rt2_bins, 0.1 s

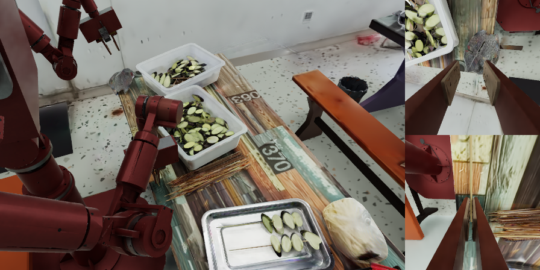R 281 -106 25, -1 1 -100, 100 3 -1, 2. L 289 463 173, 25 -9 -96, -97 -3 -25, 28. Camera 207 -660 751, 27 65 -71, 92 -39 -1

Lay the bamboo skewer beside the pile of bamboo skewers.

0 127 124 146 128 128 128 255 128 128 128 128 128 128 159
